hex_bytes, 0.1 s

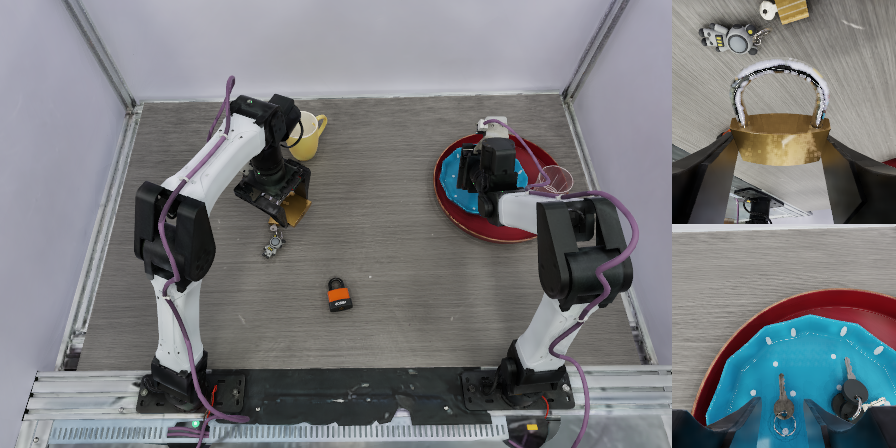R 282 896 642, 2 51 86, 100 -1 -1, 37. L -116 837 515, -1 100 -2, 51 2 86, 67. Camera 954, -2 87 49, 100 3 0

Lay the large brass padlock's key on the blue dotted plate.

8057FF7FF8008008008FD800800800800800800B34
